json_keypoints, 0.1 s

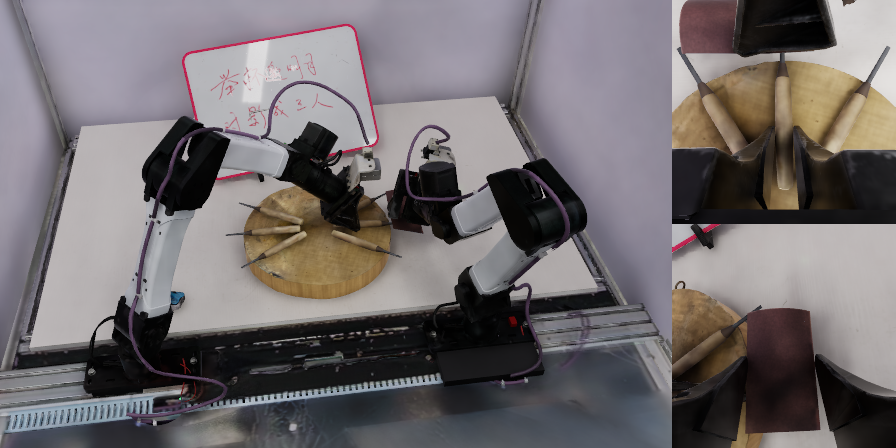R 303 -227 70, 90 10 -42, -3 -95 -30, 66. L 277 -116 64, -6 -77 -64, -100 6 2, 15. Camera -739 62 1041, 72 -10 -69, -13 -99 0
{"right": {"points": [195.1, -239.3, 120.3, 304.7, -186.2, 82.6, 301.7, -268.2, 56.6]}, "left": {"points": [283.4, -24.3, 141.1, 259.0, -115.3, 64.7, 294.2, -117.3, 64.0]}}

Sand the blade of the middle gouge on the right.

{"right": {"points": [155.9, -239.5, 119.8, 259.0, -198.0, 63.7, 253.1, -261.4, 45.2]}, "left": {"points": [275.3, -17.3, 123.5, 254.5, -102.6, 41.1, 274.4, -103.6, 39.6]}}
